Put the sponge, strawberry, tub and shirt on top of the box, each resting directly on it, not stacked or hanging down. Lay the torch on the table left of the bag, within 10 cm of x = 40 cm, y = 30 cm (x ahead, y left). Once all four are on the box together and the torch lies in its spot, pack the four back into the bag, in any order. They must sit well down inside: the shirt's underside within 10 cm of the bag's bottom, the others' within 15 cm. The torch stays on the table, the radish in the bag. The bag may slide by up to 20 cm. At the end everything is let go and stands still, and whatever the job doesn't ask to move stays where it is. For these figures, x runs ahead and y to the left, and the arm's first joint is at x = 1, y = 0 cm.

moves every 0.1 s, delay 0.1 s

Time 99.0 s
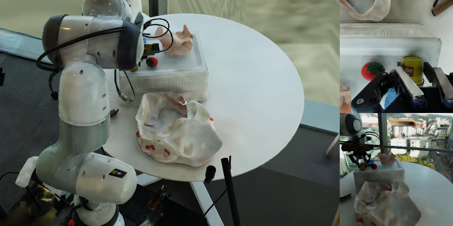C551 R469758519499599512400500492042e461636407

R501501504500500500460
R501501503500500500460
R501501502500500500460
R500501500
hold
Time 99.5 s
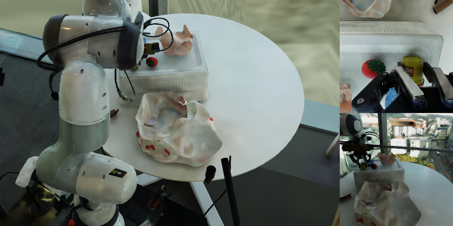C551 R469758520499599512400500492042e461637408

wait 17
R502479494
R504456490
R510452482500508501490
R515451477501515502490
R520462470502522503490
R522475463502525504490
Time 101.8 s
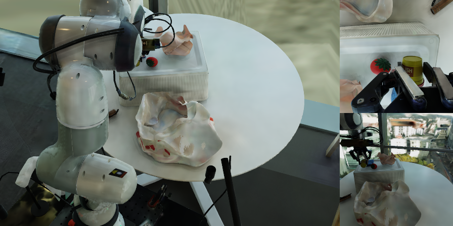C551 R472751518500599512400500500042e460634404

R523484459502527504490
R523487460503528504490
R523487462504528504490
R523486462504528504490
R523485463505528504490
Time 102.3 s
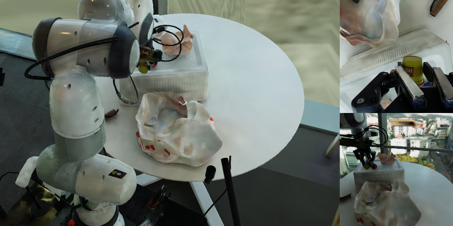C551 R481750506501599511406498533042e459630395

R523485463505528504490
R522485463505528503490
R522486463505528503490
R521487465505528503490
R521488467505528503490
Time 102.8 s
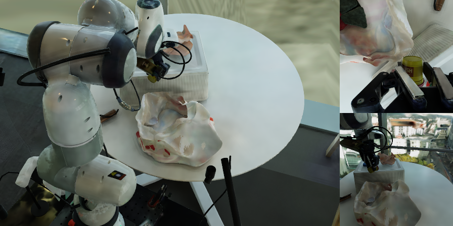C551 R491750493503599512423494564042e459627387

R520491470505528503490
R519493472505528503490
R517497475505528503490
R515500478505528503490
R515510481505521502490
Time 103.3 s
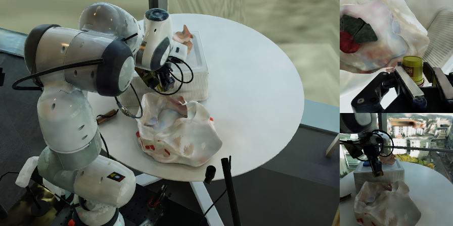C551 R499753484505599513450491586042e458626382

R516520484504514501490
R516525486504508501490
R513532494503505501490
R510537501503503501490
R508541506
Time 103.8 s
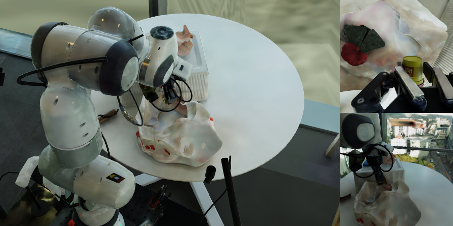C551 R503763477506599514464489593042e461627385

R507530507
R507531509
R508531511
R509533514
R509527514
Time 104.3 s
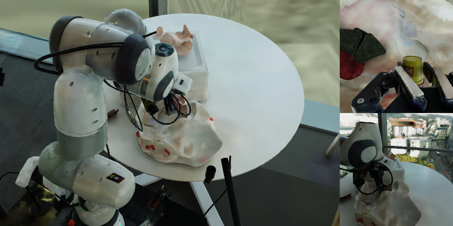C551 R503779477506599514466488593042e466632397

R509525515
R508520516
R508517516
R507513515
R507510514
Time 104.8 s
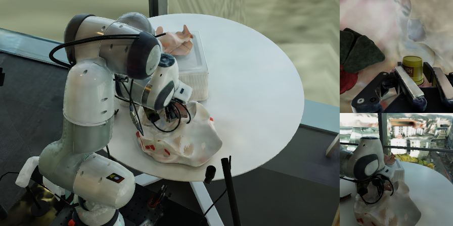C551 R504790478506599514466489593042e471638406

R506506514
R506504513
R506502513
R505502512
R505502512
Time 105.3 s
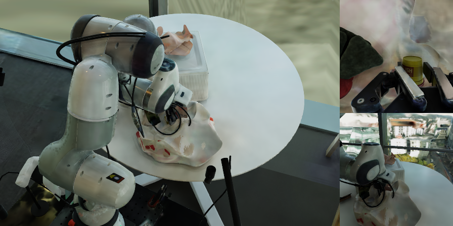C551 R505795480506599514466489593042e473641410

R504502510
R504502509
R503502508
R503502508
R503502508
R503502508501499501518
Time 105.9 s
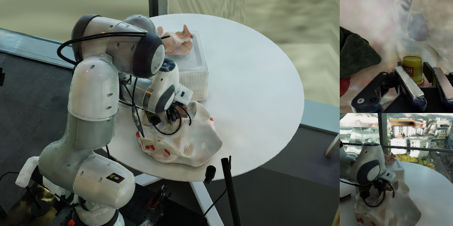C551 R505795480507599515466488593042e473642411

R503502508501499501518
R503502507501499501518
R503500508501499501513
R503497508502499500505
R503495506
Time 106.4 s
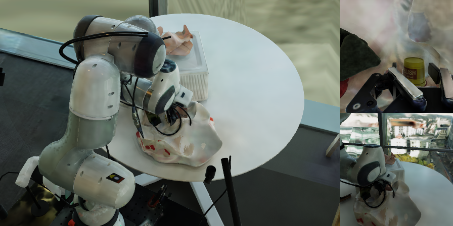C551 R505797481506599515466488593060e474643412

R502495503
R501496500
R500497499
R499497498
R499497498
